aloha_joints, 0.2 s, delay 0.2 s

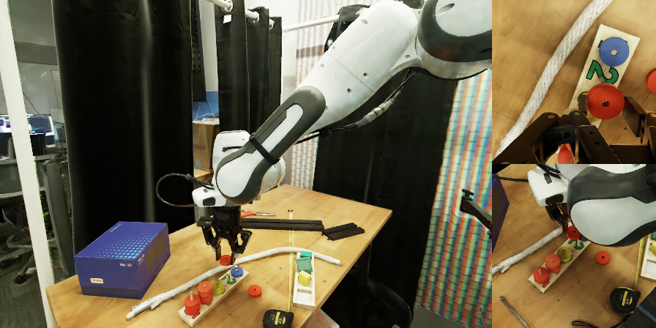R joints -6 20 18 -120 -5 143 -102, 588 131 90, 4 3 -100, -89 -45 -5, 36. Camera 125 470 495, 72 -65 -24, -68 -74 -2
[-0.097, 0.348, 0.311, -2.089, -0.084, 2.500, -1.785, 0.42]

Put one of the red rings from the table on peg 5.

[0.012, 0.332, 0.301, -2.119, -0.098, 2.563, -1.511, 0.28]
